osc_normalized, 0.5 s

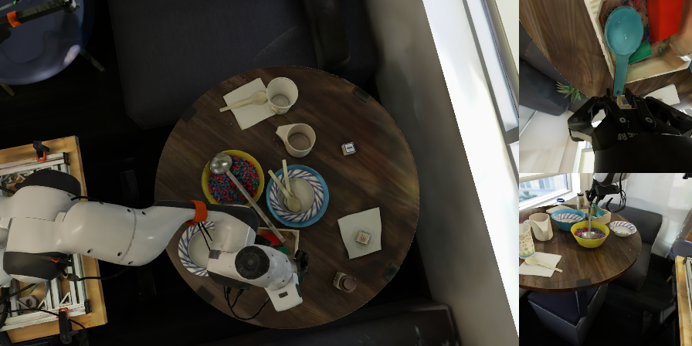R 731 -260 74, 34 -25 -91, 60 80 0, 39. Camera 644 -132 1347, 2 14 -99, 98 -19 0

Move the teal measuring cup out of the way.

[0.003, 0.004, 0.002, 0.002, -0.003, 0.002, 1.00]
